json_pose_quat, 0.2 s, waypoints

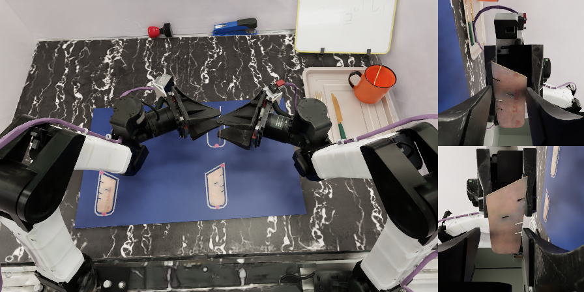R 328 -2 150, 34 94 -3, -3 -2 -100, 53. L 356 22 145, 43 -90 -1, 2 -1 100, 39. Camera 2 -1 702, 44 2 -90, 2 -100 -1
{"right": {"position": [0.328, -0.002, 0.150], "rotation": [0.689, -0.704, 0.131, -0.112], "gripper": 0.053}, "left": {"position": [0.356, 0.022, 0.145], "rotation": [0.687, 0.693, 0.160, 0.149], "gripper": 0.039}}

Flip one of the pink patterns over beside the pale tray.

{"right": {"position": [0.329, -0.002, 0.146], "rotation": [0.688, -0.705, 0.132, -0.112], "gripper": 0.052}, "left": {"rotation": [0.686, 0.693, 0.161, 0.150], "gripper": 0.034}}
